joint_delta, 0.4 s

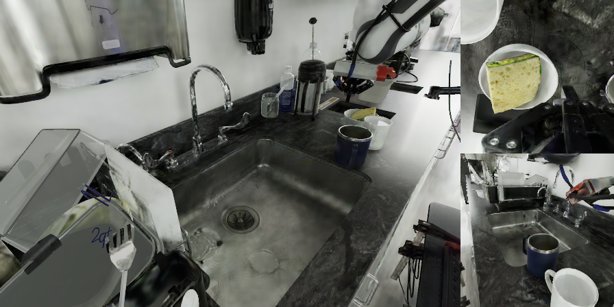R joints -24 13 -12 -122 -18 150 57, 500 -395 123, 11 -31 -95, 98 18 5, 0. Camera 310 518 441, 53 -66 -53, -80 -60 -4

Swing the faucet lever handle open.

R477512598543712495335515
